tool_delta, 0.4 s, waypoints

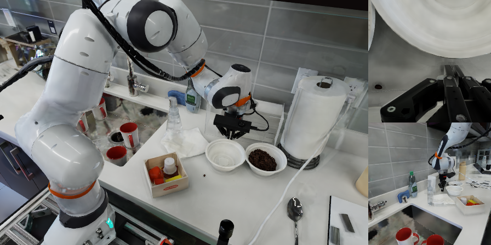R 196 718 764, 1 100 0, -94 1 35, 7. Camera 733, 0 63 78, 100 0 0

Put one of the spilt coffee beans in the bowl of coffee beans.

R511487419501500505493
